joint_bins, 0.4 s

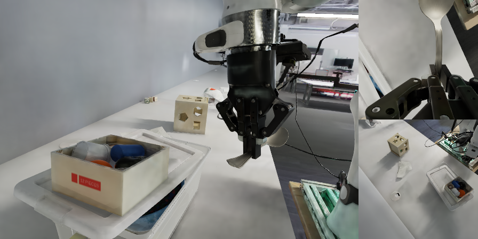R joints 6 -25 23 -140 16 109 -39, 318 225 186, -17 4 -98, -85 49 17, 12. Camera 354 611 341, 24 -93 -29, -96 -27 7

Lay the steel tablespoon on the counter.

135 136 134 112 129 150 115 0
